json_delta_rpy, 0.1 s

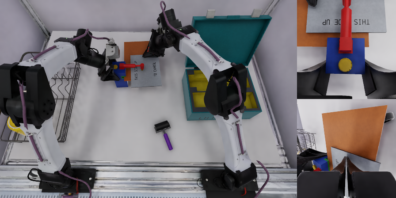R 516 20 110, 40 59 -70, 6 -78 -62, 0. L 432 140 87, 7 -82 -56, -100 -8 0, 60. Camera -1 0 728, 43 0 -90, 1 -100 0

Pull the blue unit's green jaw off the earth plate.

{"left": {"position": {"x": 0.2, "y": 1.8, "z": 0.0}, "rotation": {"roll": 0.2, "pitch": 0.0, "yaw": 0.3}, "grip": 0.47}}
